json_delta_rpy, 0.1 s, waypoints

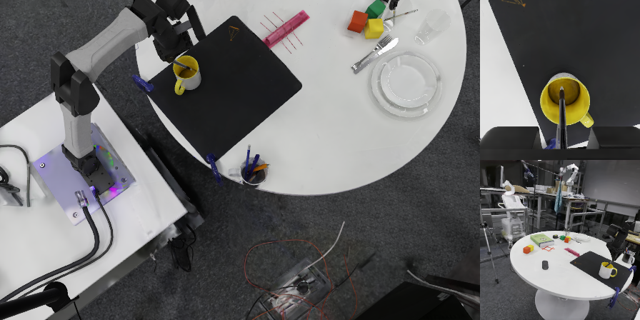R 394 86 172, 21 -5 -98, -27 -96 -1, 11. Camera 249 -458 1208, 12 16 -98, 80 -60 1

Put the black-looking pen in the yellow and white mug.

{"arm": {"position": {"x": -0.9, "y": -3.1, "z": -24.2}, "rotation": {"roll": -0.2, "pitch": 0.8, "yaw": -0.1}, "grip": 0.00}}
